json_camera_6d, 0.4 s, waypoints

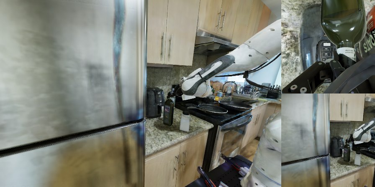R 262 32 801, -38 51 77, -86 10 -49, 30. Camera 484, 0 -98 -21
{"arm": {"position": [0.262, 0.032, 0.801], "rotation": [0.325, 0.855, -0.404, -0.864, 0.095, -0.494], "gripper": 0.030}}

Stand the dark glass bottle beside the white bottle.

{"arm": {"position": [0.264, 0.035, 0.726], "rotation": [0.359, 0.864, -0.354, -0.826, 0.118, -0.551], "gripper": 0.000}}
